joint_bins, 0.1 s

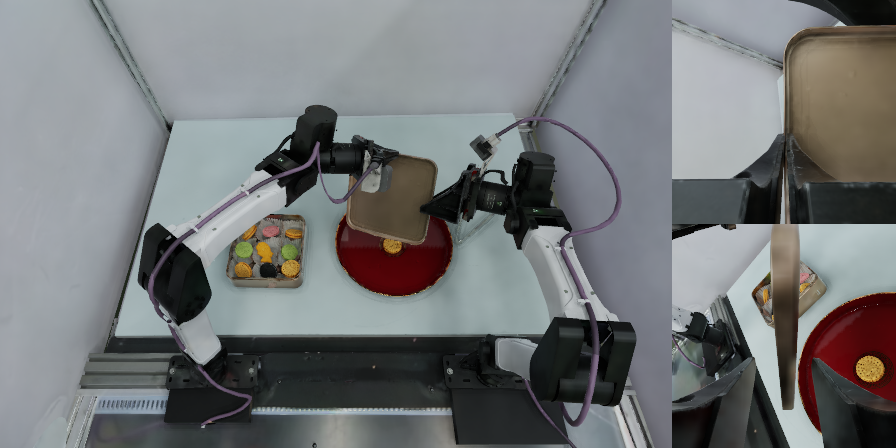R joints -5 69 51 -12 -70 9, 283 -167 266, 38 91 -18, 70 -41 -59, 46. L joints -39 101 90 -8 41 67, 362 -91 326, 16 -96 -24, -60 9 -79, 2. Camera -175 0 967, 51 3 -86, 1 -100 -3

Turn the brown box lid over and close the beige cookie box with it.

128 128 128 128 128 128 138 128 128 128 128 128 128 0
